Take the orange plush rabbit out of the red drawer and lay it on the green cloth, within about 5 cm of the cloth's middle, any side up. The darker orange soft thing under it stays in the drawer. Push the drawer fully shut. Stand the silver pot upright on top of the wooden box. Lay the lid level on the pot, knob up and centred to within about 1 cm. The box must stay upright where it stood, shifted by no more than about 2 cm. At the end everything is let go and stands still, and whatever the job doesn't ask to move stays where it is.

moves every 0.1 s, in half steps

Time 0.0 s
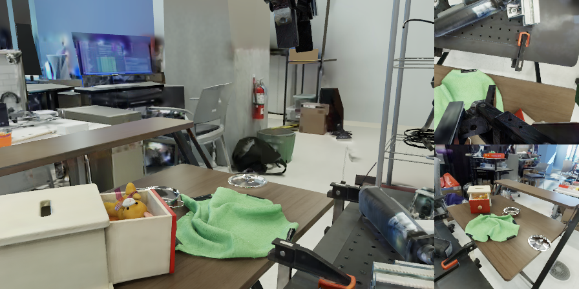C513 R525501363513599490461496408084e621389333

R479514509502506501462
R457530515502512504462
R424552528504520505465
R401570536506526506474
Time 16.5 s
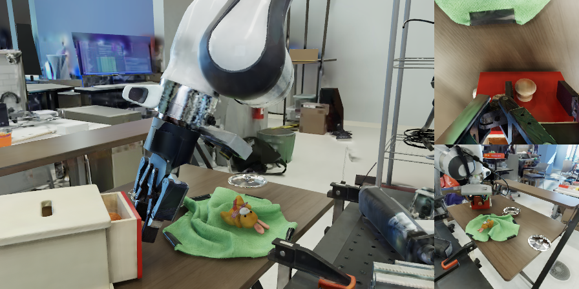C513 R472565378467593484543500410050e567422385

R432512491495506513500
R438512492496506511500
R444512493497506510500
R452510496497506510500
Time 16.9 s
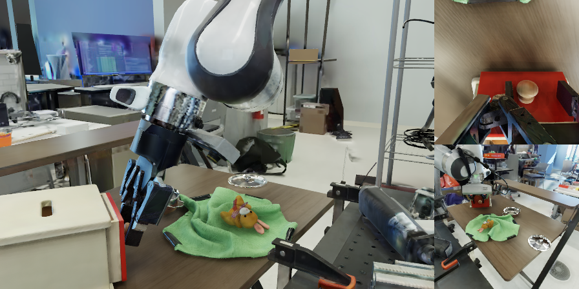C513 R467565376465592483544500410050e565424385

R455510498498506508500
R456510500496506507500
R456512500497508505500
R458512501497508505500
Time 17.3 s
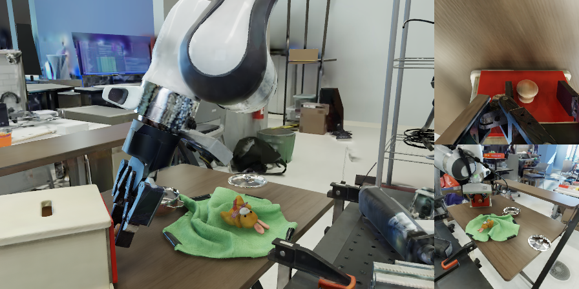C513 R465565375464592483543500410050e564425384

R464512503497506505500
R469514506497506505500
R474514509498506503500
R476514510498506503500
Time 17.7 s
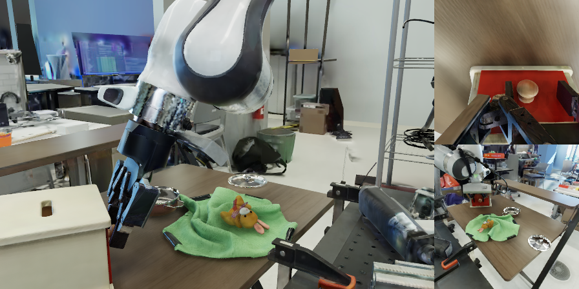C513 R463565374464592483543500410050e563425384

R476514510498506503500
R479514509498506503500
R480512507
R485510506
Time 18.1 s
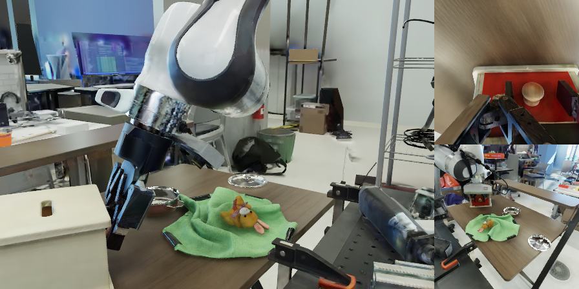C513 R461566375463591483541499409050e562427384

R489504503
R495500502
R497498501
R498496499
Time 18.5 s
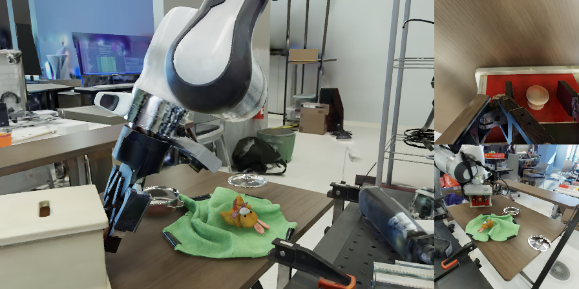C513 R460567375462591483540499408050e561428384

R500496500
R500496500
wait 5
R526496510
R549494519
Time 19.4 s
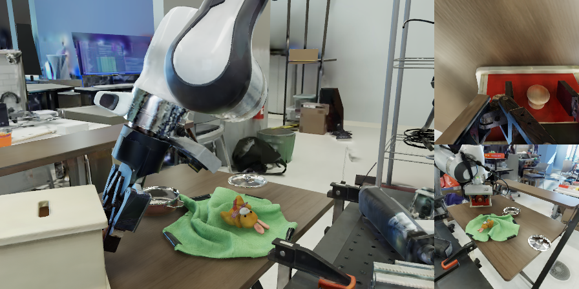C513 R460567376461591483541500409050e562428385

R574478533
R593462539501502498500
R582452554503514490484
R566446563506526481484
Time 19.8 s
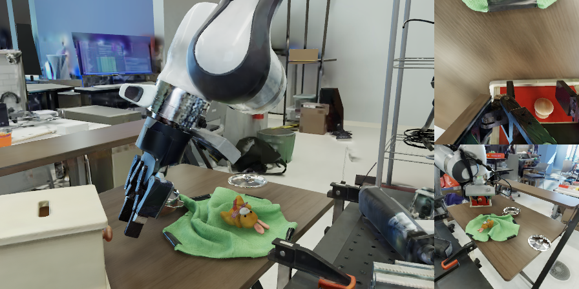C513 R468564384461591485537501407043e567424386

R542454563508534474486
R526462560506540469495
R511472561505544466500
R502478565504546465500
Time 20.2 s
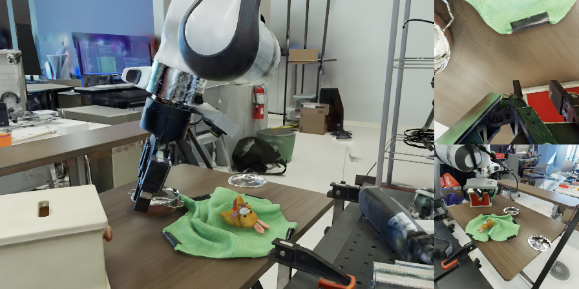C513 R470559394470595495520501402034e566417378

R500486573501546466500
R500492578501546466500
R502498586498548467500
R500504590498548467500
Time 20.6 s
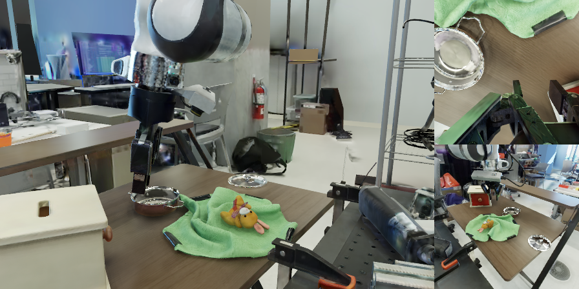C513 R468556405484599501499501400034e562417372

R499516591495546468500
R499528591494542469500
R501538579495532476500
R503544568496524482500
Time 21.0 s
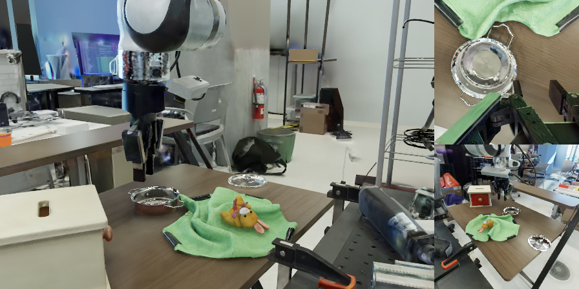C513 R467556417495600501482500402034e558422374

R507540545498516487500
R509532526497512489500
R511522513498510492500
R512514507498508492500
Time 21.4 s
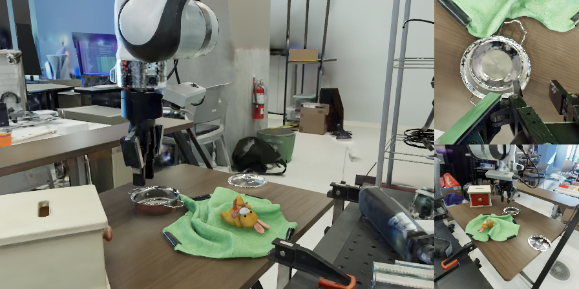C513 R466559421497600501479500402034e555427375

R515510506498508492500
R516510504498508492500
R513510505498506495500
R510508506
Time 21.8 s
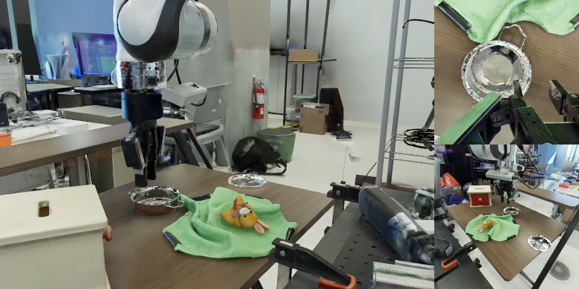C513 R468560421499600500477500403034e555427376

R507506504
R503502502
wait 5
R498528499
R495558497
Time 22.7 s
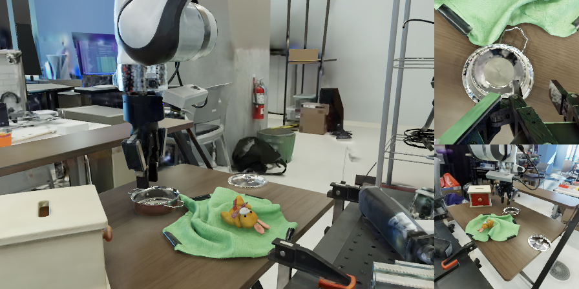C513 R469562421500600500476500403034e555429376

R493566496
R489570499
R485564503
R484548505
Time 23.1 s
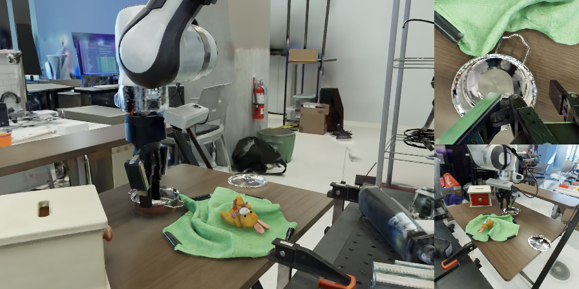C513 R469571420502600498476499403034e552434378

R484536505
R484520505
R485510506505498503500
R486506504505498503500
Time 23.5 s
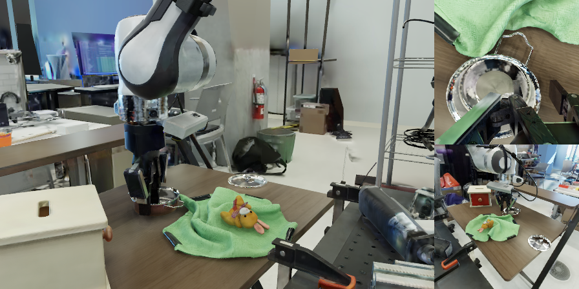C513 R469574420502600498476499403034e551436378

R489504503
R489504503505500503466
R492504502503500502466
R492504502503500502469
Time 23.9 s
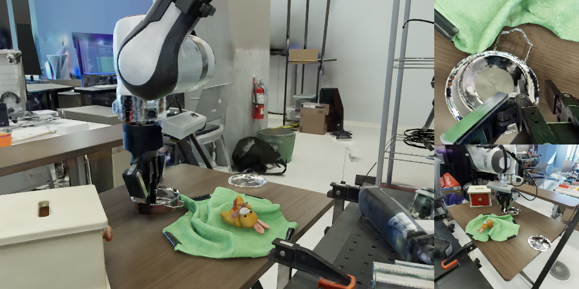C513 R468574420501600499476499403018e551436378

R495504504503500502477
R498504503502500501486
R501504503502500501491
R502504501500500500491
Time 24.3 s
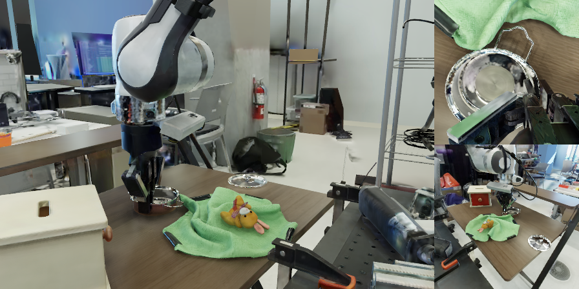C513 R467574421500600500476500403009e551437378

R502504501500500500491
R503504499
R503504499
R503504499
R503504499
R503486499
R503470499
R500440496
R500412491
R497402477
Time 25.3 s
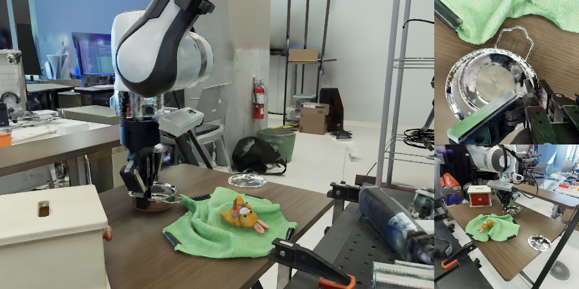C513 R466571422499600501476501403009e551435377

R497400461
R505422459
R512444463
R519462471496500495491
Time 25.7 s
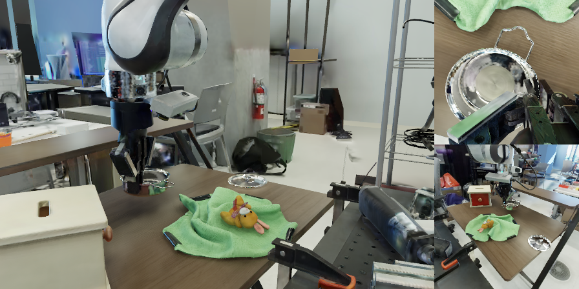C513 R463563419499600502477502403009e552431375

R523470481496500495491
R517472487
R510476490
R504484493
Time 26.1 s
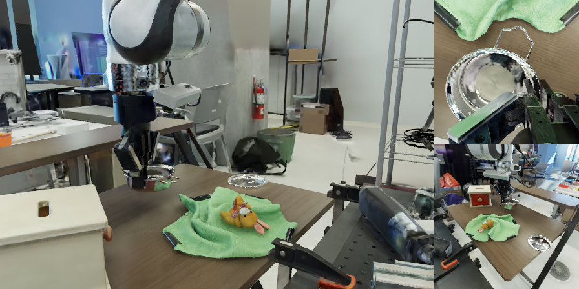C513 R466560417501600501477501403009e554428374

R500494496
hold
R497506501
R495506502
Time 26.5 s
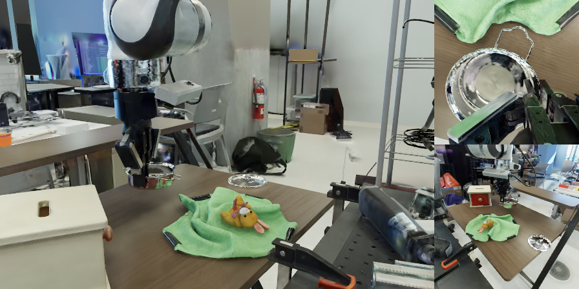C513 R466559416501600501477501403009e554426373

R494504503
R493504501
R493504501
R493504501
R494504503
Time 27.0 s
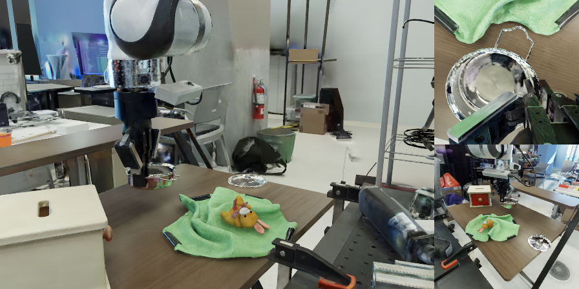C513 R466559416501600500476500403009e554426373

R494504503
R494504503
R487484486
R479462468
R469430441
R467402419
R466388398
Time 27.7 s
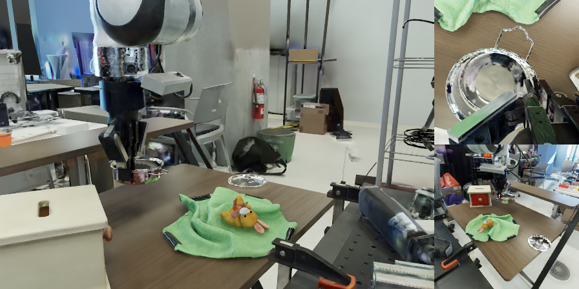C513 R460552409499600500477499403009e555424370

R467386387
R473416390
R479448399
R484474406
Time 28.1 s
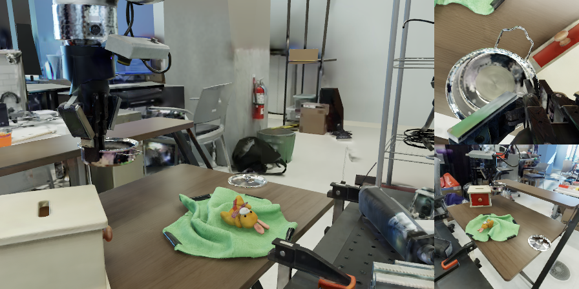C513 R453540392499600500478499403009e555419363

R496490438
R494494441
R490492437
R481492425
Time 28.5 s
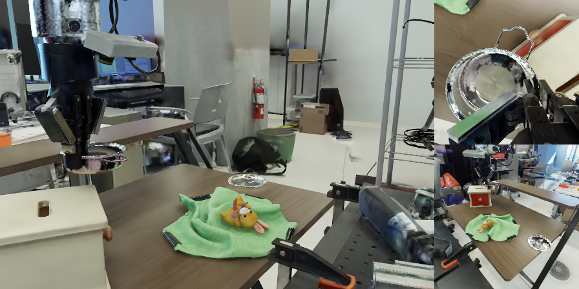C513 R450540382499600499477499403009e554418359

R486492439
R481492436
R476494436
R470496428
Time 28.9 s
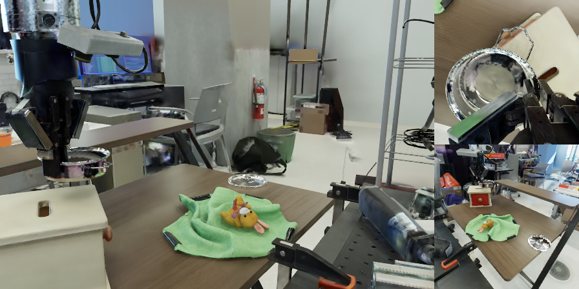C513 R446539370499600499477498403009e553419356

R476500445
R477504448
R479508456
R480508459
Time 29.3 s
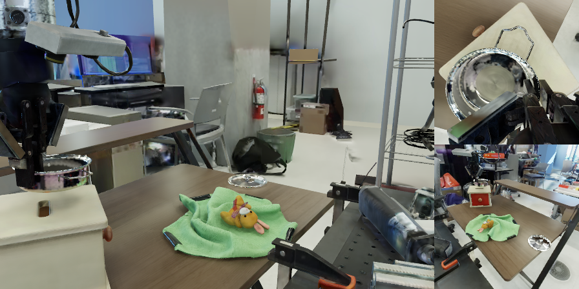C513 R443539361499600498477498403009e551420352

R480506466
R487514479506502497491
R492520491506502497491
R496524500506502497491
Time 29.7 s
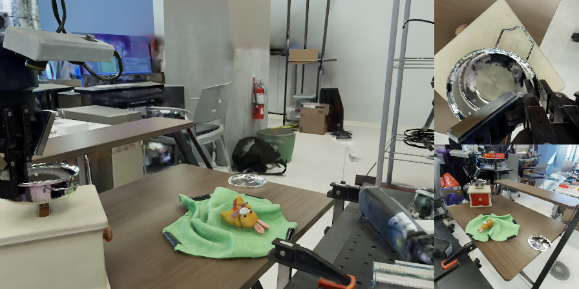C513 R441541356500600498476498403009e549422351

R497522505505500498491
R496522507505500498491
R494520506507500499491
R493520508506500501491
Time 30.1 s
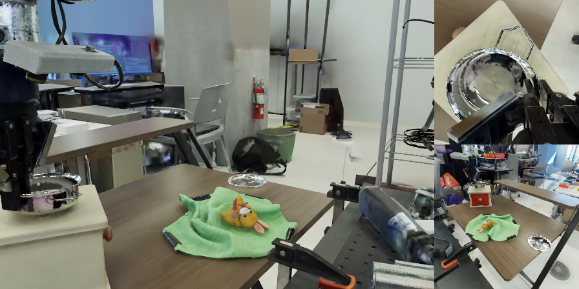C513 R442544356501600497476498403009e548424351

R493520508506500501491
R491514508508500502491
R491508508508500502491
R492506509508500502491
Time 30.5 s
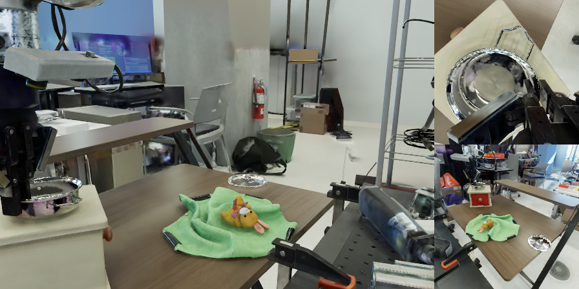C513 R442545356501600497476497403009e547425351

R492506509508500502491
R493506508508500502525
R493506508508500502525
R494506506506500501524
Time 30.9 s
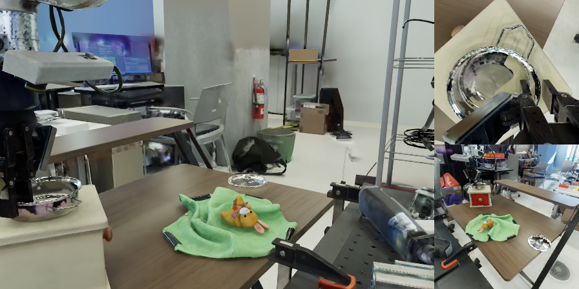C513 R441546356501600499476499403022e547425351

R497504505504500500516
R497502505503500499508
R498500503
hold
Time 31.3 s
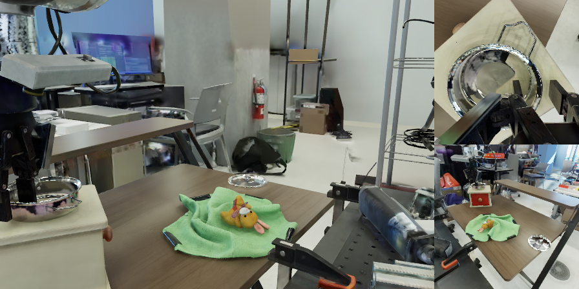C513 R440546356500600500476500403034e547425350

hold
hold
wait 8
R505470503
R507440508
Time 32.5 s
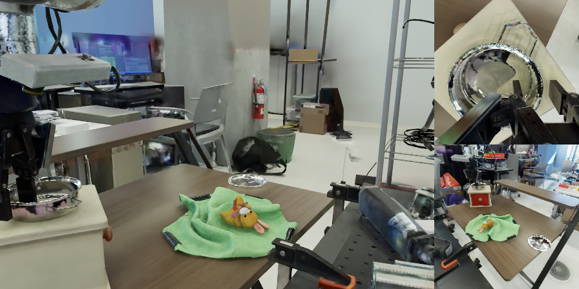C513 R440546357501600501476501403034e547425351

R530432540
R557430574
R585448606
R607468620
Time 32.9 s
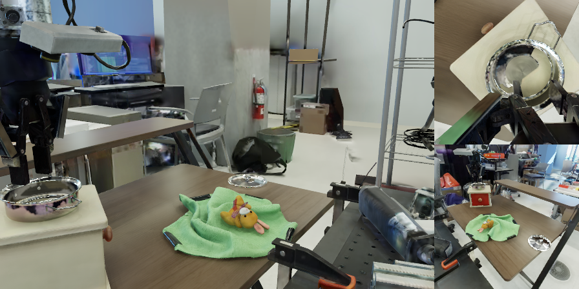C513 R444538368501600502475502403034e551420353

R616484623
R616492616496496502500
R611498609494496506500
R608500605494496506500
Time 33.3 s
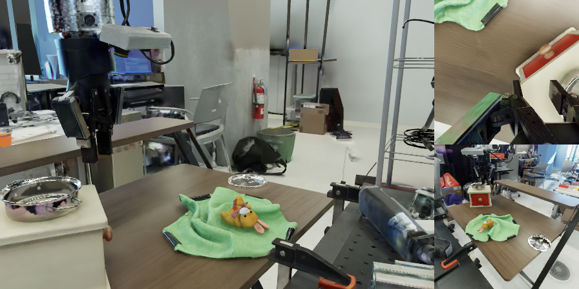C513 R459538389503600502475503403034e558415360

R606502601494496506500
R603502602496496507500
R600506603496496507500
R600510603495496509500
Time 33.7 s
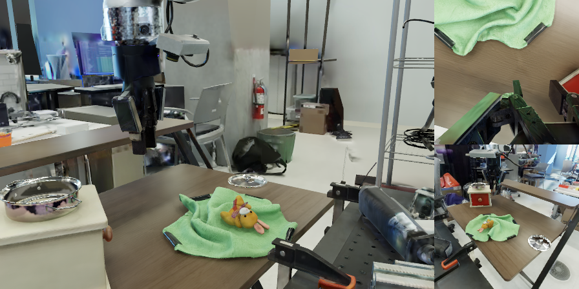C513 R473540407504600502475503403034e563412365

R598514604495498509500
R595516604495498509500
R593518603496498507500
R589520603498496508500
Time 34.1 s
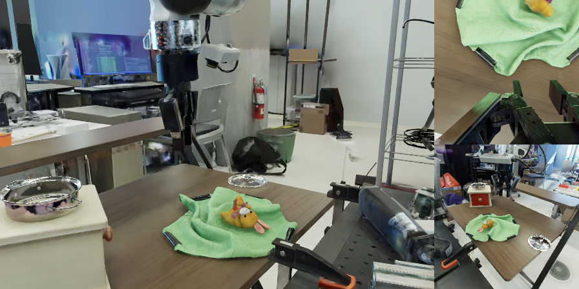C513 R487543426504600501475502403034e568412372

R586524604498496508500
R583530605498496508500
R581536608498498508500
R578538609498498508500
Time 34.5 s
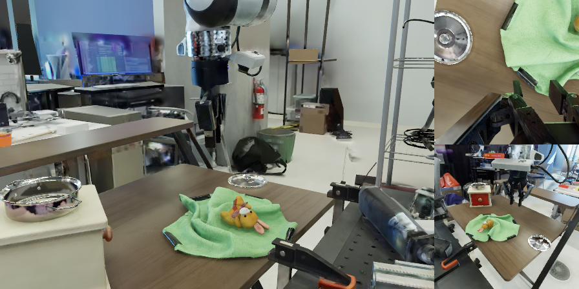C513 R502547443504600501475502403034e571413378

R574538613497498510500
R571538618499498511500
R569538622500498509500
R568538624500496509500
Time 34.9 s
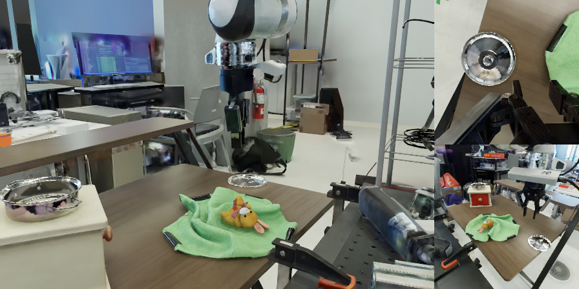C513 R515552460504600500475501403034e574417386

R556550612500496509500
R545560599500498509500
R524566567500498509500
R504568541501498507500
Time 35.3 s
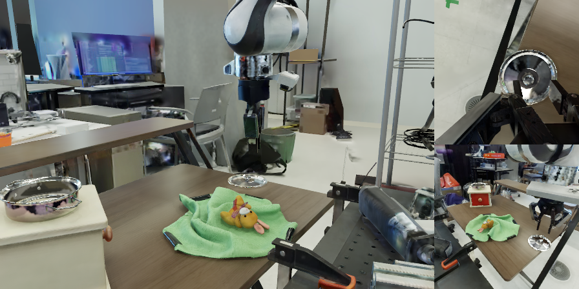C513 R525559473504600500475501403034e576424394

R490548522501498507500
R484528512501498507500
R483510509502498508500
R484500507502498508500
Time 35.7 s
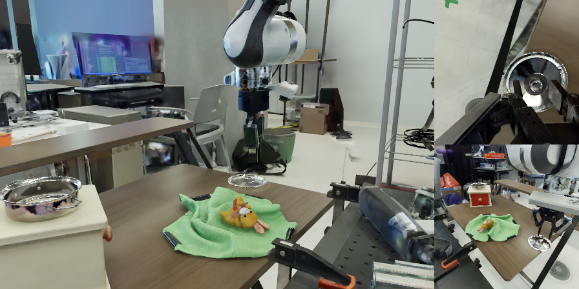C513 R525564475504600499475500403034e575428396

R487498506502498508500
R488498505502498508500
R492500502501498507500
R496502500
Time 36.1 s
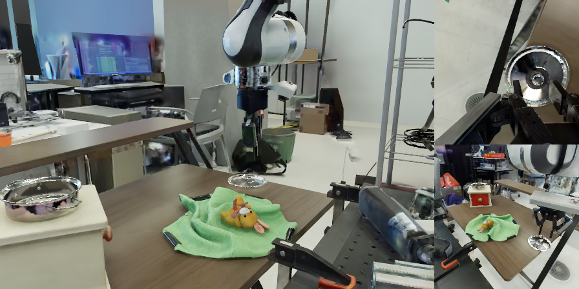C513 R523564476501600500476501403034e575428396

hold
R502502497
R502502497
R503500495
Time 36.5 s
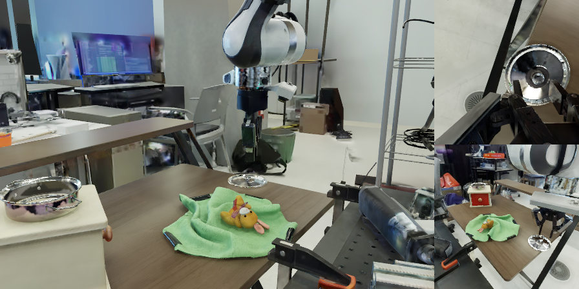C513 R523564476500600500476500403034e575428396

R502500497
R504500498
R504498498
hold
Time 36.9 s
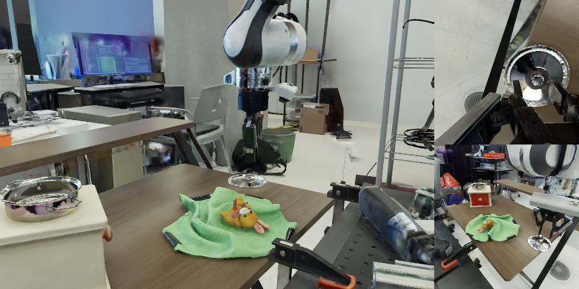C513 R523564476500600500476500403034e575428397

hold
R501496498
R501496498
R488522489
R478546478
R480546479
R484556488
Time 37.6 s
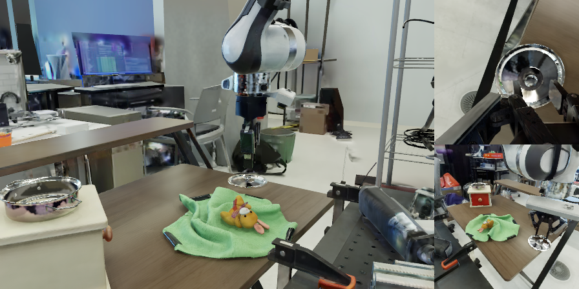C513 R521568473499600499478499403034e574429397

R490562497
R494554503
R493546508
R491530511
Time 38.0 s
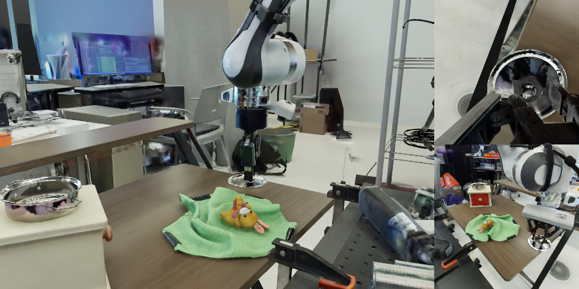C513 R522575471500600499478499402034e573433398

R489518515
R489510515
R489508515
R490508513
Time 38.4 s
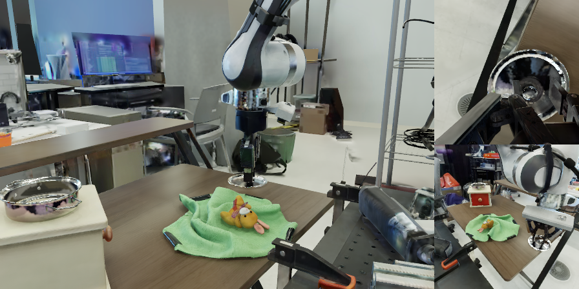C513 R521575471499600499478499403034e573434399

R490508513
R492510509501504498466
R496508507501502498466
R500506504499500497469
